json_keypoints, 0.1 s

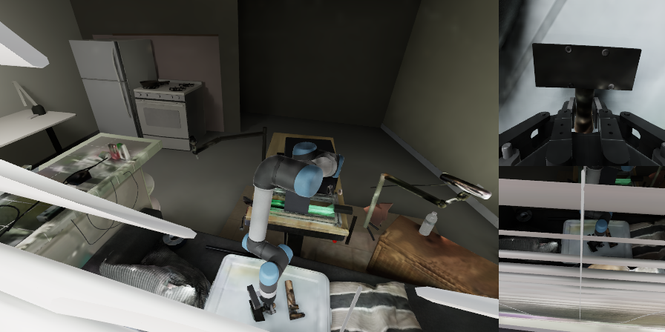R 569 -84 -139, -6 0 -100, -82 -57 5, 20. Camera 1152 -27 990, -82 -20 -53, -23 97 0
{"arm": {"points": [575.7, -83.5, -19.4, 585.5, -72.3, -140.1, 552.5, -95.5, -138.2]}}

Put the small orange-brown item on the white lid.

{"arm": {"points": [576.2, -81.6, -25.0, 579.7, -74.7, -145.4, 559.4, -89.1, -144.2]}}
